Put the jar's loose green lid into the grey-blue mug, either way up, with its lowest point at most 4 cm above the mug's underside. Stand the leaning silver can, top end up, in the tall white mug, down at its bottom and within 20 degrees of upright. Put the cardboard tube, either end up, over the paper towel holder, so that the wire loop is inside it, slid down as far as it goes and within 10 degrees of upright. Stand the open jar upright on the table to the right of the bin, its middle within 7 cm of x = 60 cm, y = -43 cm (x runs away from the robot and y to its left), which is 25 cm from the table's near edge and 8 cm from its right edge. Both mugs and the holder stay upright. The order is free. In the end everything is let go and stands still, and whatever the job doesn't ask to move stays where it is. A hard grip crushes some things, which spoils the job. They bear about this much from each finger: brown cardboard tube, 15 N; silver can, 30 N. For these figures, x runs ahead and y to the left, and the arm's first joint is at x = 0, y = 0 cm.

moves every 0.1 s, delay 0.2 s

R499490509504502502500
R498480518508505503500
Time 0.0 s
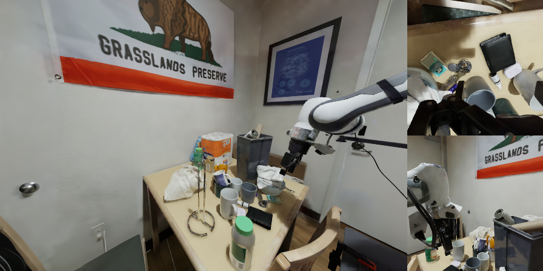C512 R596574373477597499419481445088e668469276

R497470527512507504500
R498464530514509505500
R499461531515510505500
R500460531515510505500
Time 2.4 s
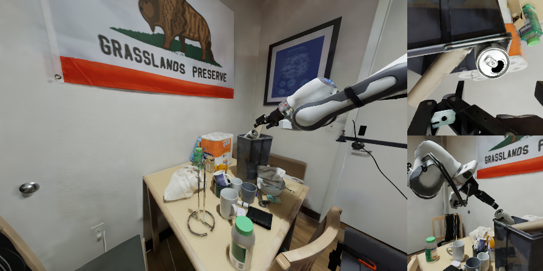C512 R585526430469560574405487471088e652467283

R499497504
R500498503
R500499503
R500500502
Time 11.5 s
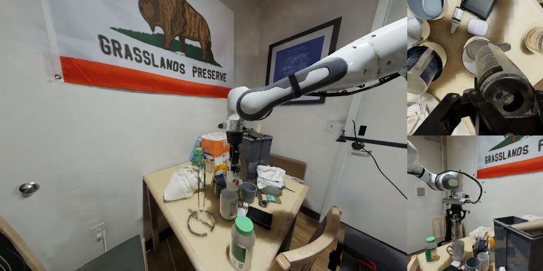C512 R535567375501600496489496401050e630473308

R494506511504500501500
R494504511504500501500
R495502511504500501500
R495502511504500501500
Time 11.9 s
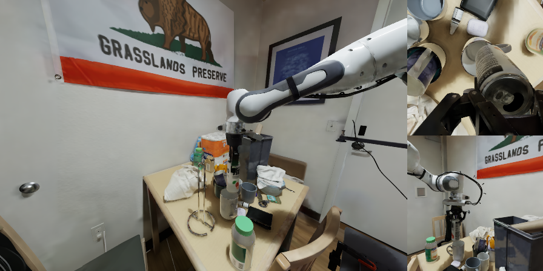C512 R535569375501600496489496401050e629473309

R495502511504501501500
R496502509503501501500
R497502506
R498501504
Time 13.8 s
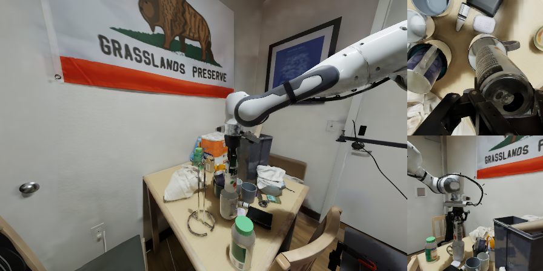C512 R533572378500600499489499401050e628475311

R501532500
R502531499
R503531499
R503530499
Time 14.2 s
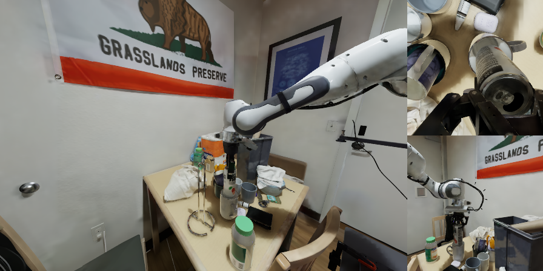C512 R532580378501600498489498401050e626476314

R503530499
R504530499
R504531499
R504530499
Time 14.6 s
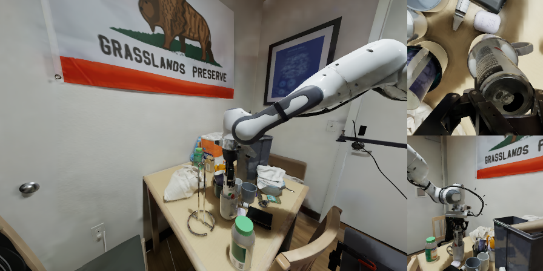C512 R532588378500600498489498401050e624478316

R504523499
R504519500
R504516500
R505515500
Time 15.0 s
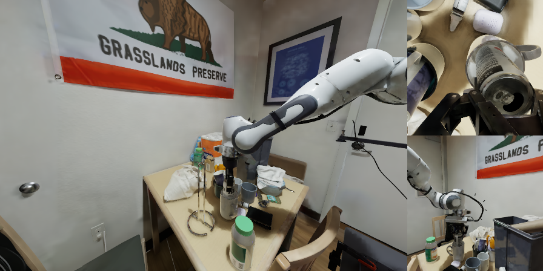C512 R531596378500600498489498401050e622480318

R505515500
R505511500
R505510500
R504510499
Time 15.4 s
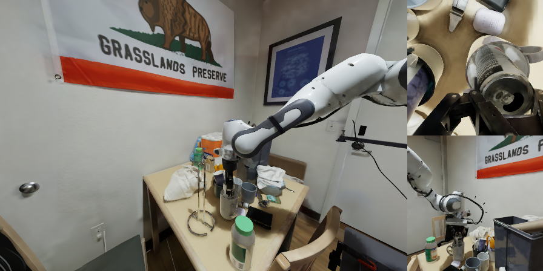C512 R532600378500600498489498401050e621481320

R504510499
R504511499
R504509499
R505507499
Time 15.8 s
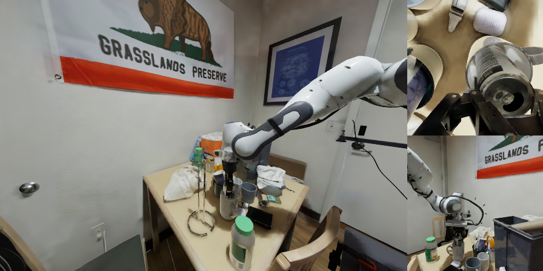C512 R532602378500600498489498401050e620481320

R505504499
R505503499
R505502499502500501524
R505503499502500501524
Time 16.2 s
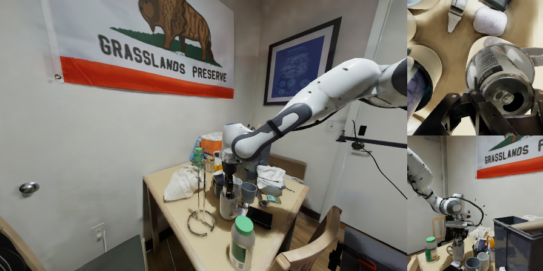C512 R532603378500600497489497401050e620482321

R505502499501500500521
R500500500500500500513
hold
hold
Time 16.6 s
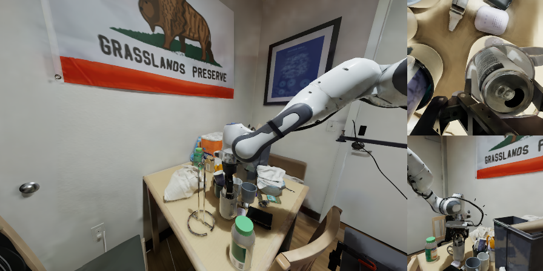C512 R531603378499600498489498401075e620482320

hold
hold
hold
R499478500
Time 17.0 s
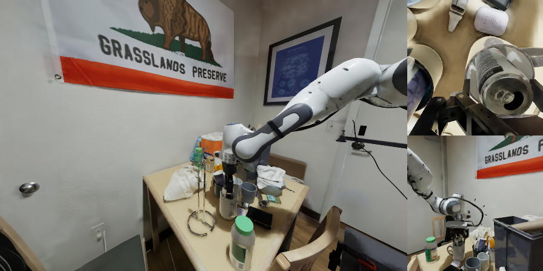C512 R531603378499600498489498401075e621481320

R500457500
R502439493500498504508
R507427483498496507508
R513439468497493512506
R521455458496490516500
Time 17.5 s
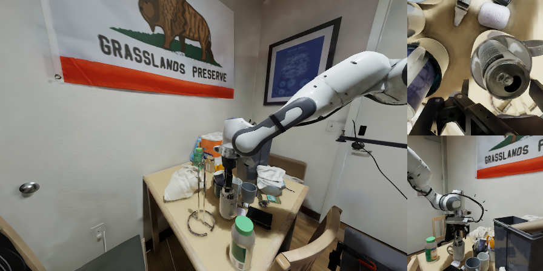C512 R529594380496600501488500401080e623479317

R527475452496488519500
R528487451498487522500
R529494452499487523500
R529497453501487523500
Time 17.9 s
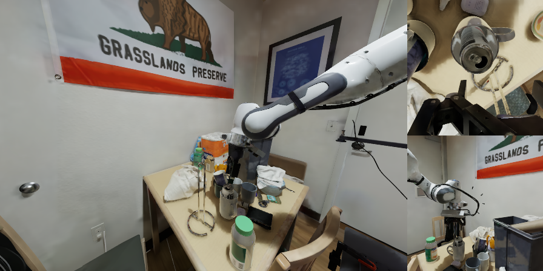C512 R530580370479598495496494400083e632472306

R528499454501487523500
R526500454502487524500
R524502454502487524500
R522504455503488524500
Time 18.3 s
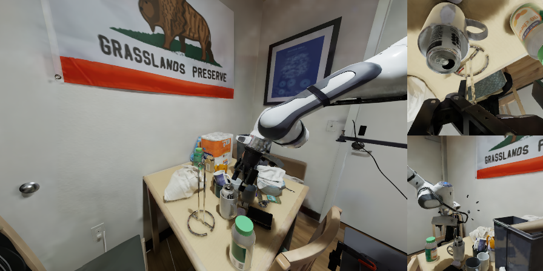C512 R535580357457590488508490401083e641468295

R517502467503491518500
R515501471503492516500
R511499474503492515500
R509499474502492515500
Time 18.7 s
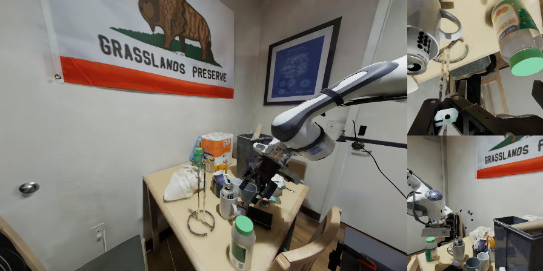C512 R541583346441579482519492402083e647467288

R507498476501492514500
R505496478501493513500
R503493480501493512500
R502492482501494511500
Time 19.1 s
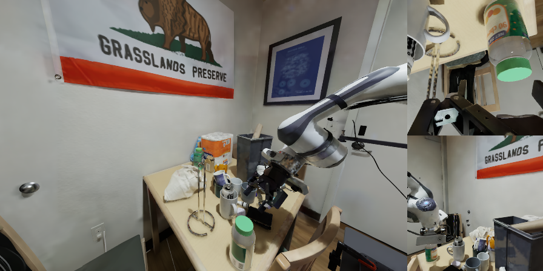C512 R544586340434572480525495403083e649467286

R501491483500494511500
R501491483500494511500
R501492484500495511500
R500492486501495510500
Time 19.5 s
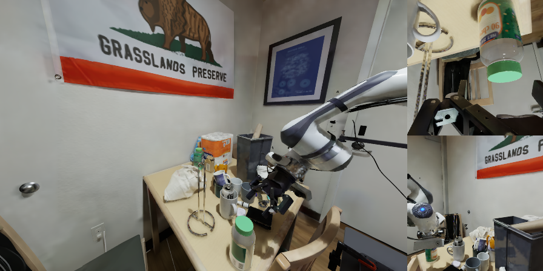C512 R545587337431568477528497404083e650467286

R499491488501496508500
R498489491501497507500
R497488493501497506500
R497487493501497506500
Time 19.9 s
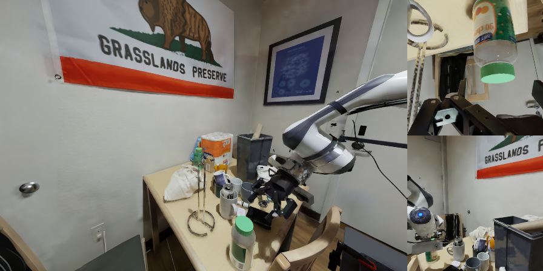C512 R546588335429566475530497405083e650467286

R497488493501497506500
R498490495501498505500
R499493497501499503500
R500497498
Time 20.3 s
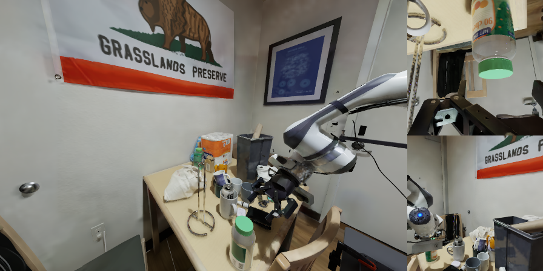C512 R545586334427563474532499405083e651467285

hold
hold
hold
hold
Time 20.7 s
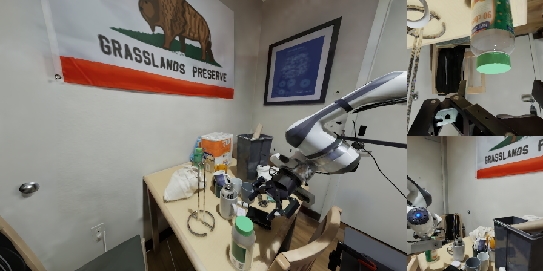C512 R546584333426562474533500405083e653467284

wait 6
R492509498
R485517496
R478523493
R473528494
R472528497
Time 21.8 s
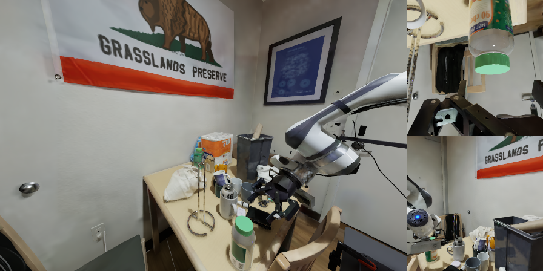C512 R544587331425560474532499405083e650467286

R472526499
R473524500502500498500
R474522500502500498500
R477520500502501498500
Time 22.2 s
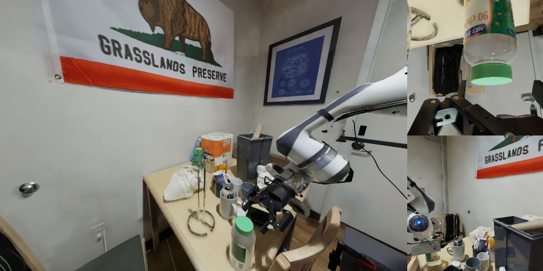C512 R537593328425560473533498406083e643467292

R479519500502501497500
R484514502502500497500
R489509503502500498500
R492506504502500498500
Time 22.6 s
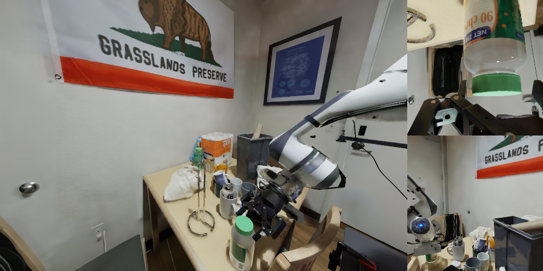C512 R533597327425560473533498405083e638469296

R495504504503501498500
R496503504503501498500
R496503503503501498500
R496503502
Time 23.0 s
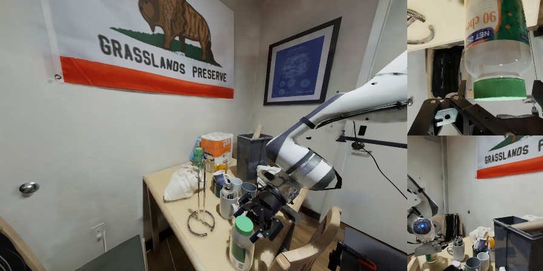C512 R531598328425560473533498405083e636469297

R497503501
R499502501500500499463
R500501501500500500463
R500500500500500500466
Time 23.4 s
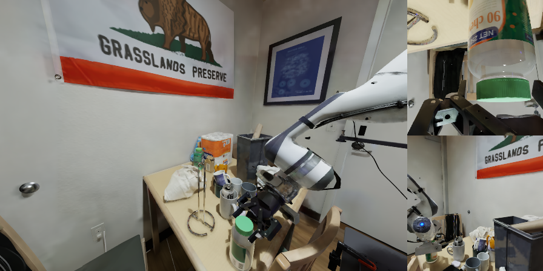C512 R530599328426562475532500405081e636469297

R501500500500500500476
R501499500500500500486
R501499500500500500488
R501490500500500500488
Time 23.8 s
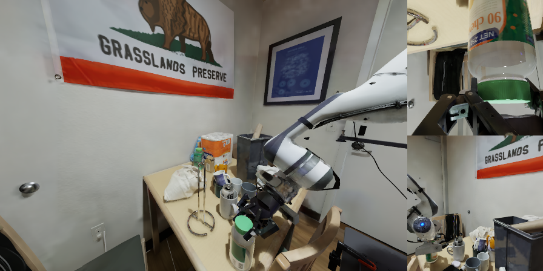C512 R530599328426562475532500405058e635469297

R501481500500500500488
R501473500
R502467499
R504472498
R505480497
